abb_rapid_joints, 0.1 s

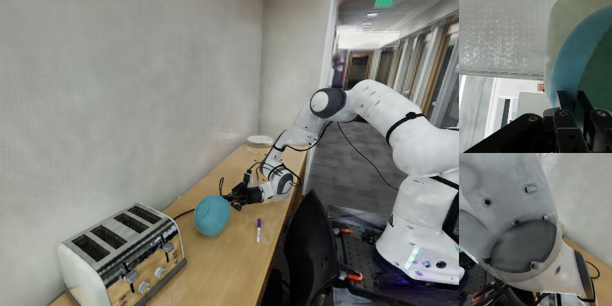R joints -47 64 14 -103 88 92 103, 609 -71 122, 63 75 19, 12 14 -98, 10. Camera 317 685 621, 32 -88 -34, -94 -34 0
MoveAbsJ [-47.1,63.5,13.7,-103.4,87.9,92.0,102.9], vmax, fine, tool0;
g_MoveTo 9.8;

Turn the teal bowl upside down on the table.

MoveAbsJ [-47.2,62.8,14.1,-103.7,87.8,91.8,103.3], vmax, fine, tool0;
g_MoveTo 10.3;
